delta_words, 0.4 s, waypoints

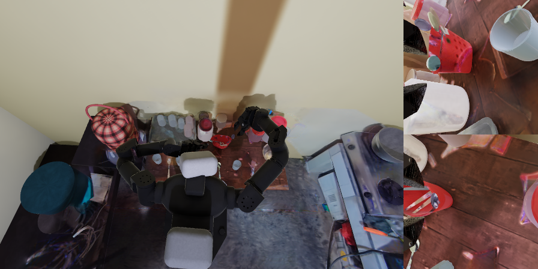R 281 1215 669, -22 97 -8, 35 1 -94, 42. L 40 1241 591, 53 69 48, -80 22 57, 41. Camera 1411, 2 88 47, 100 -2 0

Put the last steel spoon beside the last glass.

R left 1 down 7 away 5 tipnear 1 ccw 7 tipleft 4 open 1 L right 17 down 3 away 4 tipaway 5 cw 4 tipright 4 open 1
